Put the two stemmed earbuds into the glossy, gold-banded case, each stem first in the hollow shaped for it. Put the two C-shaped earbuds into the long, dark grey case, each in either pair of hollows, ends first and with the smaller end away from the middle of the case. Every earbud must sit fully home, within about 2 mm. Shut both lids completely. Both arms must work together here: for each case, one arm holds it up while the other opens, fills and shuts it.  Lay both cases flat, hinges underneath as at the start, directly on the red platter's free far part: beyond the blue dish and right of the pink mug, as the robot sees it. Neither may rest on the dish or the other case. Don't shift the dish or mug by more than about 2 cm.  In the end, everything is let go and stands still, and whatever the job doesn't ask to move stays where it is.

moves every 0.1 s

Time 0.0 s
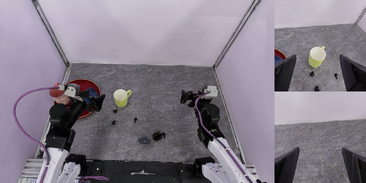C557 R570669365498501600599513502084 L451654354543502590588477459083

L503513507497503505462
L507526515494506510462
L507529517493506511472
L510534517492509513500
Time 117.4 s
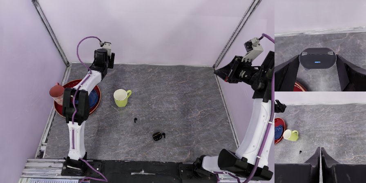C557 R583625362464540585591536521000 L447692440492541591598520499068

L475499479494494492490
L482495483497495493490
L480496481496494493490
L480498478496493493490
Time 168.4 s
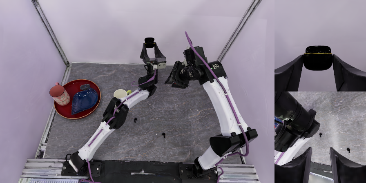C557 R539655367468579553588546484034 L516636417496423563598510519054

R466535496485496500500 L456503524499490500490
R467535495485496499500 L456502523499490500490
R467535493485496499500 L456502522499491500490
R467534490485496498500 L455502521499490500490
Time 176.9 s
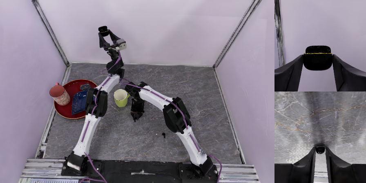C557 R498731353492599492599507485018 L455636441470423557581511557054

hold
hold
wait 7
R501485499
R501470499
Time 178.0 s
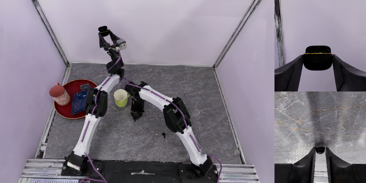C557 R498729353492599492599507485018 L455636441470423557581511557054

R500467499
R505462503501501501500
R511460505502502501500
R512462506502502502500
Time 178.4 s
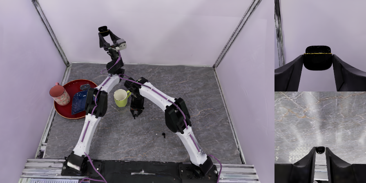C557 R498722354491599492599507485018 L455636441470423557581511557054

R517456515506503504500 L507501499500502500490
R521451522509504506500 L513501498
R523444527512504507500 L519501497500504500490
R517451522511502506500 L516501498500503500490
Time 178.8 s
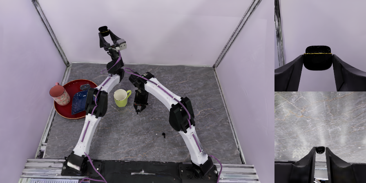C557 R503713360489599497597510480018 L456636441471423557582511556054

R518452521513501506500 L526501496500505500490
R521455520513501506500 L535501494500507500490
R526454522514502506500 L542501492500508500490
R524461518511502505500 L534501493500507500490
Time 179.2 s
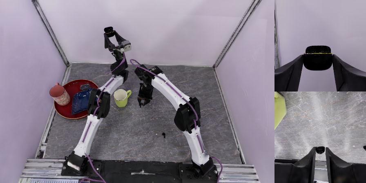C557 R507704364485599505597516479018 L463636440473423558584511553054

R525463519512502505500 L536501492500507500490
R525465519513502504500 L536501491500507500490
R528462520514502505500 L540501490500508500490
R523466517513502504500 L530501492500506500490
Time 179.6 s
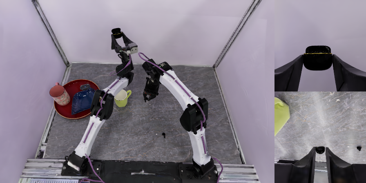C557 R514697369483598513595520476018 L473636437477423560587511547054

R525462518514502504500 L535501490500507500490
R525462517515502504500 L537501488500507500490
R529460518516502504500 L542501486500508500490
R524466515514502503500 L533501489500507500490
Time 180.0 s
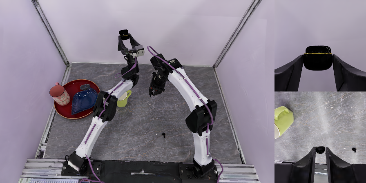C557 R522687374481595524593525474018 L485636433482423562591511540054

R526462515515502503500 L534501488500507500490
R527462514516502502500 L535502487500507500490
R531459515517502502500 L540501484500508500490
R526465512515502502500 L530502488500506500490
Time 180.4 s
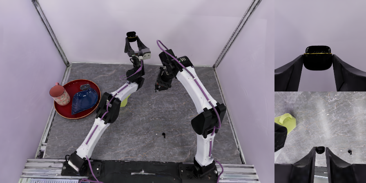C557 R530679377481592534592529473018 L495636429486423563593511534054

R528462511516502502500 L533502486500507500490
R528462510516502501500 L535502484500507500490
R533460510517503501500 L540502481500508500490
R527466510515503501500 L530502486500506500490
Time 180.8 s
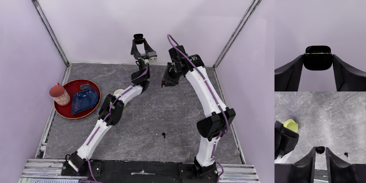C557 R536672378482589542591531473018 L503636425489423563595511529054

R528463508516503501500 L533502483500507500490
R529462507517503500500 L534502482500507500490
R533459506518503499500 L538502479500508500490
R528465506516502499500 L528502485500506500490
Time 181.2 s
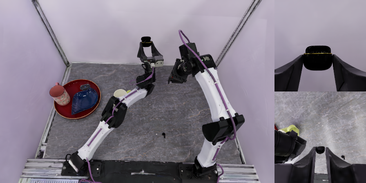C557 R546663379484584552589535472018 L513636419494423564597511522054

R528462504518503499500 L531502482500507500490
R528462503518503498500 L532502480500507500490
R533459502519504498500 L537502476500508500490
R527463504517503498500 L528502482500506500490
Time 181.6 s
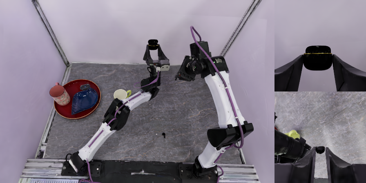C557 R554654378488578562589536472018 L522636413498423564598511516054

R528462502518503497500 L531502479500507500490
R528462500518503496500 L531503478500507500490
R532458498520503496500 L535503475500508500490
R527463499517503496500 L526503482500506500490
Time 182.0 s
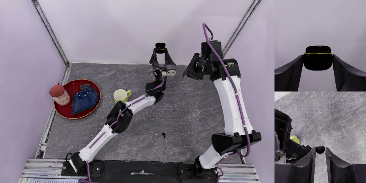C557 R560648377491572569589537472018 L529636407502423564599511510054

R526460497519503495500 L528503479500507500490
R525459496519503494500 L530503476500507500490
R530456494521503493500 L535503472500508500490
R525462496518503494500 L527503478500507500490
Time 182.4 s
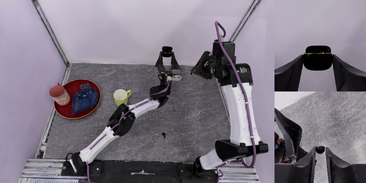C557 R568638373498563578589537473018 L538635399506423564599510503054

R522459494520502493500 L529503475500507500490
R519457493521501492500 L530506474500508501490
R520457492521501491500 L532506471500508501490
R515454493523500489500 L534506468500509501490
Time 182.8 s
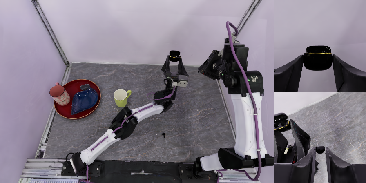C557 R573629369502552585591534477018 L546635391510423563599510496054

R507453494523497488500 L537506464500510501490
R500458497522496487500 L536506463500510501490
R488468502519493487500 L535506462500510501490
R479478506517491488500 L532506465500509501490
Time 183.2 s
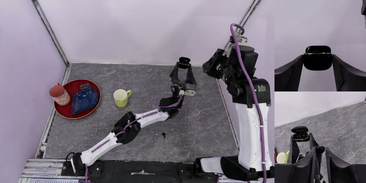C557 R572621367503540592595527485018 L556635379516423562599510487054

R476483508515491490500 L528506469500508501490
R485484509513494493500 L520506478500506501490
R490488508512498495500 L517506482500505501490
R493492507511499497500 L515506484500504501490
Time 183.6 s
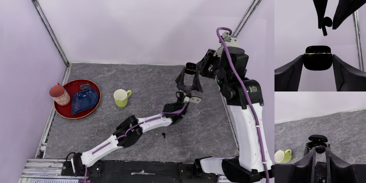C557 R566622368499536593597521493018 L561635372520423561598510481054

R492498506510500498500 L515507484500504501490
R494493505510500499500 L512506487500504501490
R496490504511500500500 L510507491500503501490
R497487504511500500500 L509507493
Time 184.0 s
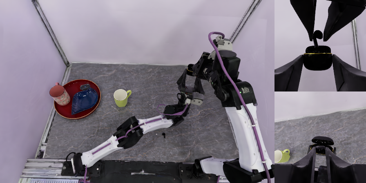C557 R564626369499537593598520493018 L563635370521423560597510479054

R497489503510500500500 L507507495
R496490503510500500500 L506507496
R496492504509500500500 L506507496
R496493503509500501500 L506507497
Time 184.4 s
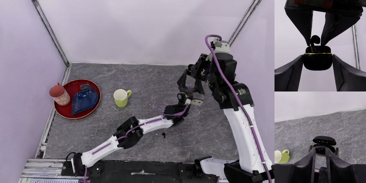C557 R563628370499536593598519493018 L563635369521423560597510479054

R497489503509500501500 L506507497
R498487502509500501500 L505506498
R499484502509500501500 L504506500
R499485502509500501500 L503506501
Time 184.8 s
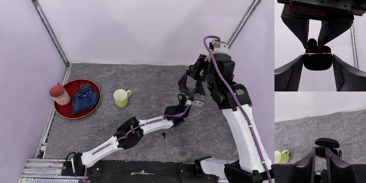C557 R562629370500535594598519493018 L564635368521423560597510478054

R499485501509500501500 L502506501
R499486501508500501500 L502506502
R499486501508500501500 L502506502
R500487502506500501500 L502506502
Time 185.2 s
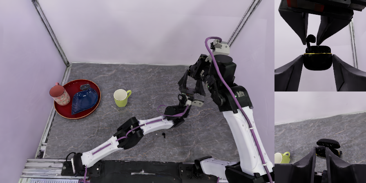C557 R562626370500531595598520494018 L564635368522423560597510477054

R500492503504500500500 L501505501
R499497503 L500502501
R499500502
R499502501 L499498500
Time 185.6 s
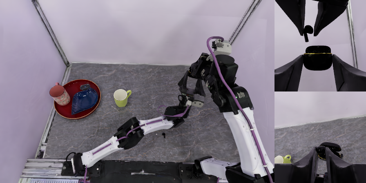C557 R562624370500527596598520495018 L565637368523423560597511477054

R500503501
R500504501
R500503501
R500503501
R500503501
R500503501
R500503501
R500502500
hold
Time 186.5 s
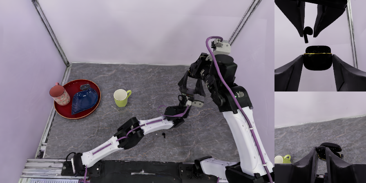C557 R562625371500528596598520495018 L565637368523423560597511477054

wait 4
R500503500500499499500
R500506501500499498500
R500508502500499497500
R500508503501499497500
R501504503503500497500
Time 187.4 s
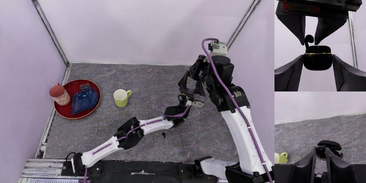C557 R562629371500531595598517495018 L565637368523423560597511477054

R501501503504500497500
R501499501505500498500
R502497500505501499500
R502493499506501500500
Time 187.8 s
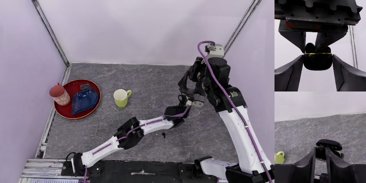C557 R562633372500532595599514495018 L565637368523423560597511477054

R502494499505501500500
R501497499505501500500
R501498499504501500500
R502497499504501500500
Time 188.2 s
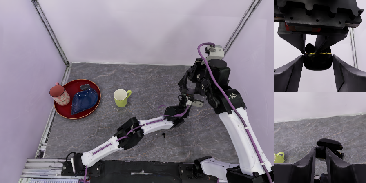C557 R562633372500530595599514496018 L565637368523423560597511477054

R502496499503501500500
R502496499503501500500
R502496499503501500500
R502496499503501500514
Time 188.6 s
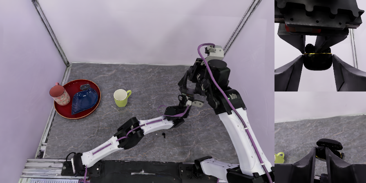C557 R562633371500529596599514496018 L565637368523423560597511477054

R502496500503501500506
R502496500
R502497500501501500495
R501497499
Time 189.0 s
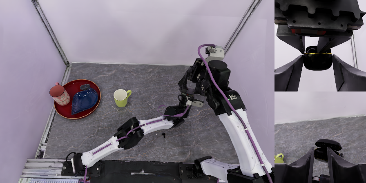C557 R563633372501528596599514495024 L565636368522423560597511477054

R500498499
R500498499
R500498499
R499498500
R500496500
R500494499
R500491499
R500489499
R500487499
R500489500
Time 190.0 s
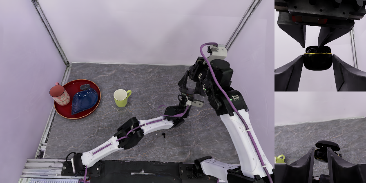C557 R563629371501526597599515495023 L564636368522423560597510477054

R500496501
R500501502
R499504503497500500500
R499504503
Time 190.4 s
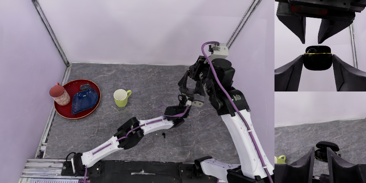C557 R563628371501525597599515495023 L564636368522423560597510477054

R499503503
R499503503
R498502502
R498501501
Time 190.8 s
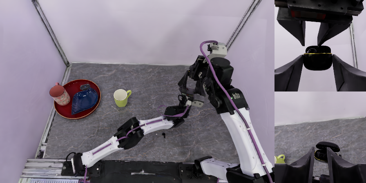C557 R563629371501527596599514495023 L564636368522423560597510477054

hold
hold
hold
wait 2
R502490497
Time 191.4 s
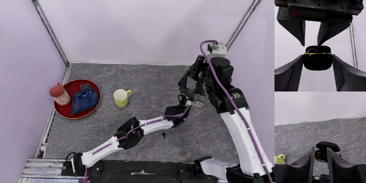C557 R563629371501528596599514495023 L564636368522423560597510477054

R504481495
R516482489499502501512 L495501508500498500490
R529492484497505502512 L490501515500497500490
R539515481492509503509 L483501524499495500490
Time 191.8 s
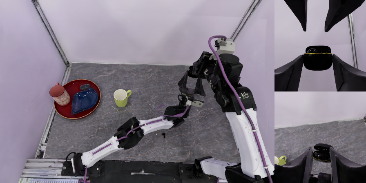C557 R565622370502526597599515494034 L564636368522423560597510477054

R539527479489510505500 L476501533499493500490
R534532478489509506500 L471501538500491500490
R525545482485507507500 L467499540500491500490
R516555487482506508500 L467497538500491499490
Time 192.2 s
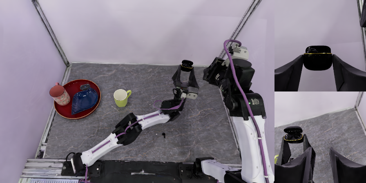C557 R578628363511535593596520481034 L557637380518423562598511486054

R509558490481504508500 L469497534500492499490
R500560492480502508500 L467495533500492499490
R495560493480500507500 L466495533500491499490
R491558495480499507500 L466495532500491499490
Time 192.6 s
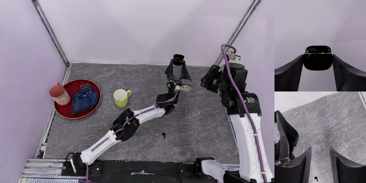C557 R579640361510548587594523476034 L550638389514424563599512493054

R487560496479498506500 L463494532501491499490
R483560496479497506500 L462494532501491498490
R480559495479496505500 L463494531501492498490
R477557492479495505500 L461493530501491498490
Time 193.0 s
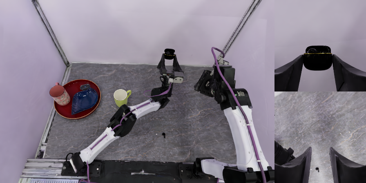C557 R574656362505565576593525473034 L539638400508424564599512502054

R475556490479494504500 L461493528501491499490
R475555488480495503500 L462493527501492499490
R474555485479494503500 L460493526501492498490
R474554483479494502500 L459493526501491498490
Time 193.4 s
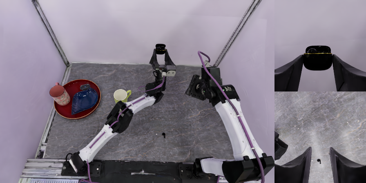C557 R566669361498577564594524475034 L529638409502424565599512510054

R476552482479495502500 L459493525501491499490
R476552478478495501500 L459493523501492499490
R476552475478495500500 L459493522501492499490
R477550474478494500500 L461493521501492499490
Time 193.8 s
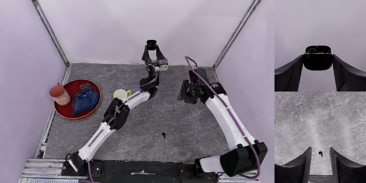C557 R558680358492586550595522477034 L518639417497424565597512518054

R478550470478494499500 L466491516502493498490
R479548468477494498500 L471490512502494498490
R481546466478495497500 L476490509502496498490
R482545463477495497500 L483491505502497498490
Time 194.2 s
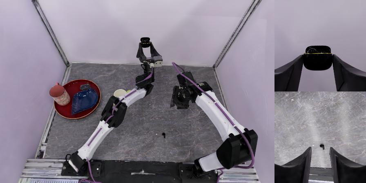C557 R550691353490593535596518481034 L511639422494424565596512523054

R484546460477495496500 L487491502502498498490
R486543459478495495500 L491491501
R487542456477495494500 L492491500
R489541454477495494500 L492491500
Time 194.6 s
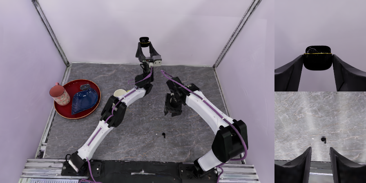C557 R543702345490598518598513484034 L510639422494424565596512524054

R493538454477496493500 L492491500
R496538455478496493500 L493491500
R499536458480497493500 L494492500
R501533461482497493500 L496496500
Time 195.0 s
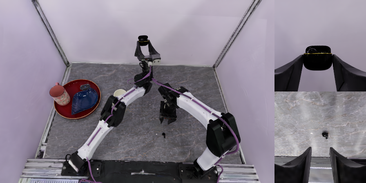C557 R539711337494600503599507488034 L508636422492423563596510525054

R503527466485498494500
R505524473489499495500 L501502500
R507522478491500496500 L501502500
R507521482493500496500 L501502500
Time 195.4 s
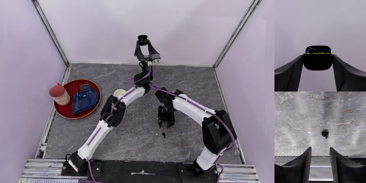C557 R538717333496600496599504489034 L508636422492423563596510525054

R507520484493500497500 L501502500
R507519484494500497500 L501502500
R507518484494500497500 L501502500
R508518484494500497500 L501502500
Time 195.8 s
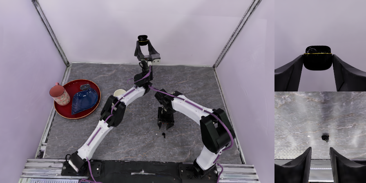C557 R538720333496600496599504488034 L508636422492423563596510525054

R507518484494500497500 L501502500
R508515483494500497500
R508512483494500497500
R508509483494499497500
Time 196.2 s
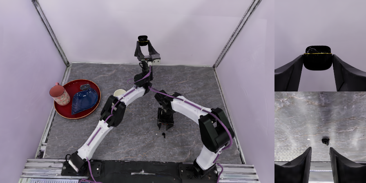C557 R537722333496600496599504488034 L508637422492423563596511525054

R508508483493499496500
R508508483493499496500
R508508482493499496500
R508507484494500497500
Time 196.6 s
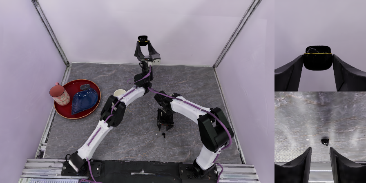C557 R538723332497600494599503489034 L508637422492423563596511525054

R506504488495500498500
R504501493497500499500
R502499497
R502499498
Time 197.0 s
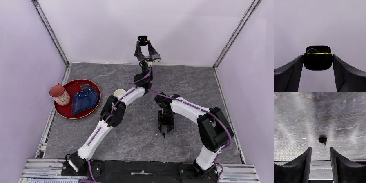C557 R539724330498600491599501489034 L508637422492423563596511525054

R502499499
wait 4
R502500501500501500500
R504500501500503500500
R504506501
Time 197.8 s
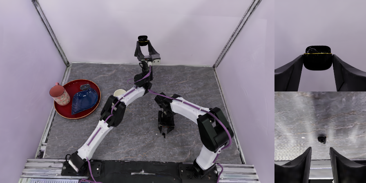C557 R539724329498599490599501489034 L508637422492423563596511525054

R503509501
R502511503
R500511506502502501500
R499512508503502501500
